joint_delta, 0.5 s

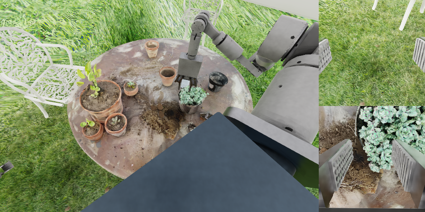R joints -87 56 106 -120 60 119 82, 396 -467 178, 0 -1 -100, -79 -61 0, 43. L joints 75 104 -95 -78 10 43 -19, 602 450 41, 73 2 -68, 2 -100 -1, 81. Torso joints 154. Base. Head -36 54. Camera 47 -36 777, 46 -35 -82, -59 -81 1

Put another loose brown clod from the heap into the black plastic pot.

R534519457492482509504502 B500500500 E500500
